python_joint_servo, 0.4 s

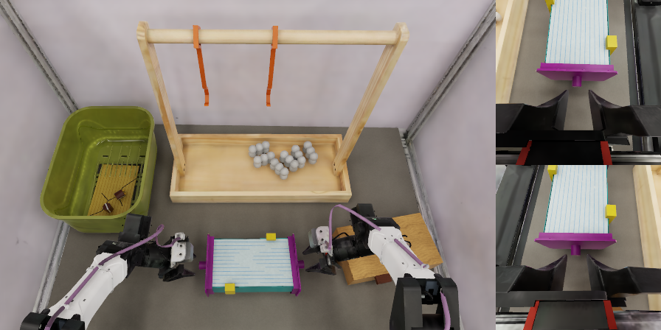R joints 1 97 58 -58 -60 -98, 264 -172 91, -8 87 -48, 100 8 -2, 43. L joints -9 83 45 -32 57 67, 250 143 93, 4 -86 -52, -100 -6 1, 44. Camera 4 -2 1050, 50 0 -86, 1 -100 1
right.servo_j([0.010, 1.693, 1.017, -1.012, -1.054, -1.712])
right.gripper.move(0.043)
left.servo_j([-0.149, 1.457, 0.785, -0.558, 0.994, 1.171])
left.gripper.move(0.044)

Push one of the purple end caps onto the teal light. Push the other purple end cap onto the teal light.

right.servo_j([0.034, 1.630, 0.861, -0.714, -1.107, -1.517])
right.gripper.move(0.044)
left.servo_j([-0.165, 1.516, 0.721, -0.362, 1.085, 1.148])
